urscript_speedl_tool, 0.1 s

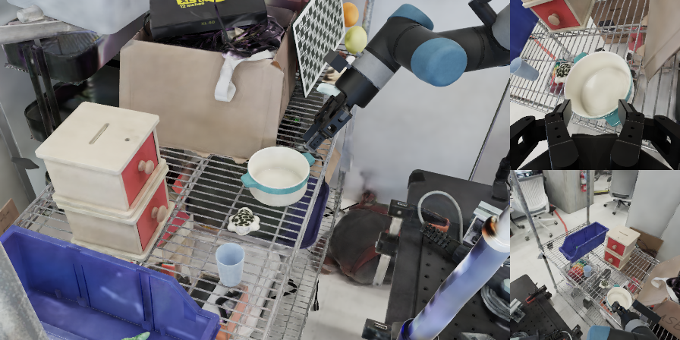R 113 633 791, -62 72 -31, 0 40 92, 55. Camera 741, 0 67 74, 100 0 0

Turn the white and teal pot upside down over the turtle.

speedl(in_tool([-0.109, 0.078, -0.072, 0.31, 0.63, -1.37]), a=5)
rq_move(89)
